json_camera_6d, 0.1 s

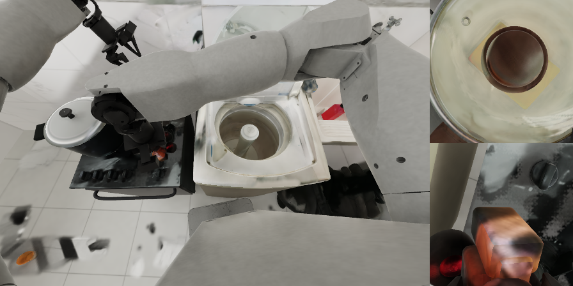R -191 14 448, 0 44 90, -94 30 -15, 45. L -323 -331 557, 39 38 84, -11 93 -36, 84. Base. Head -12 66. Camera 555, 1 -42 -91
{"right": {"position": [-0.191, 0.014, 0.448], "rotation": [0.335, 0.848, -0.410, -0.942, 0.300, -0.150], "gripper": 0.045}, "left": {"position": [-0.323, -0.331, 0.557], "rotation": [0.915, -0.050, -0.400, -0.108, 0.926, -0.363], "gripper": 0.084}, "base": [0.000, 0.000, 0.000], "head": [-0.205, 1.158]}

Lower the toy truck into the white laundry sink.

{"right": {"position": [-0.170, 0.003, 0.452], "rotation": [0.270, 0.864, -0.426, -0.963, 0.240, -0.123], "gripper": 0.035}, "left": {"position": [-0.326, -0.335, 0.558], "rotation": [0.920, -0.009, -0.392, -0.139, 0.927, -0.349], "gripper": 0.085}, "base": [0.000, 0.000, 0.000], "head": [-0.205, 1.158]}
